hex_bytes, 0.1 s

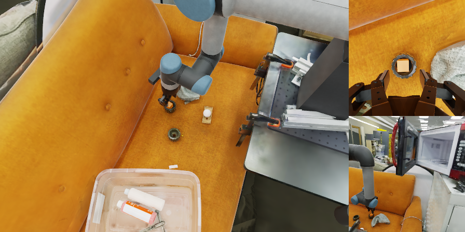R -19 1022 583, -2 100 5, 62 -3 78, 52. Camera 1102, 0 90 44, 100 0 0

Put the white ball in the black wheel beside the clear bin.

80080080080080080062B
